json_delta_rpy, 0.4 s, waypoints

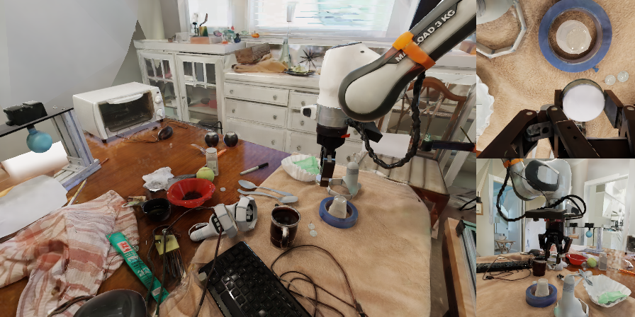R 457 -68 125, -5 2 -100, -29 96 3, 43. Camera 362 531 528, 46 -72 -51, -85 -53 -1

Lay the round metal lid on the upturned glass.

{"arm": {"position": {"x": -57.9, "y": -14.1, "z": -13.3}, "rotation": {"roll": -1.1, "pitch": -2.7, "yaw": -17.0}, "grip": 0.03}}
